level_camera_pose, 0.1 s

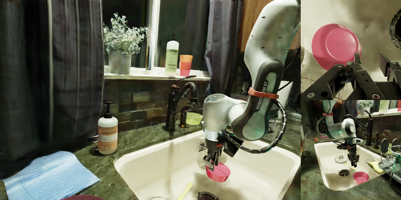R 321 412 605, 21 96 17, -72 27 -64, 36. Camera 296, 1 19 98, 100 -6 0
R580603401521596517428527436036

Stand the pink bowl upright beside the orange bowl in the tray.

R581604405522596519429529436036
